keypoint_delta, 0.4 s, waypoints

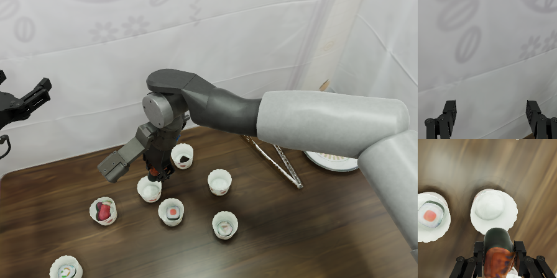R -126 700 382, -23 97 1, -67 -17 72, 31. L -292 385 370, 22 14 97, 97 0 -22, 72. Camera 801, 0 83 56, 100 0 0

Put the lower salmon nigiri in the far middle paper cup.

R494500498489498510508502491 L500500500
